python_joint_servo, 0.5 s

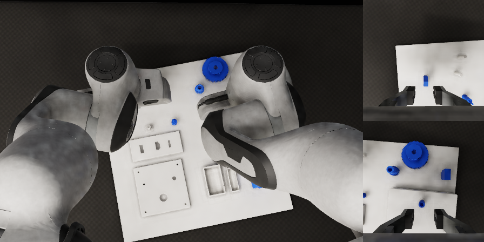R joints 10 30 6 -123 -4 152 47, 543 -97 60, -1 1 -100, 28 -96 -1, 31. L joints -5 29 -4 -126 3 154 26, 545 156 58, 0 -1 -100, 13 -99 1, 29. Camera 276 35 1121, 21 0 -98, 0 -100 0
right.servo_j([0.168, 0.516, 0.099, -2.153, -0.072, 2.661, 0.823])
right.gripper.move(0.031)
left.servo_j([-0.083, 0.502, -0.077, -2.192, 0.059, 2.693, 0.453])
left.gripper.move(0.029)

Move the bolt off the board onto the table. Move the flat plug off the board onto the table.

right.servo_j([0.182, 0.548, 0.090, -2.128, -0.096, 2.668, 0.853])
right.gripper.move(0.034)
left.servo_j([-0.102, 0.532, -0.060, -2.169, 0.080, 2.700, 0.425])
left.gripper.move(0.031)
